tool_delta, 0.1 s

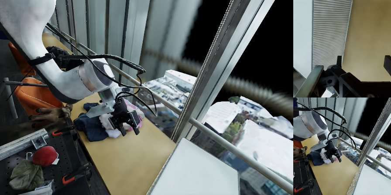R 14 410 359, 56 78 -29, -71 63 32, 72. Camera 578, 11 51 86, 98 -21 0

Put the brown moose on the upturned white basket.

R511534457488495493501
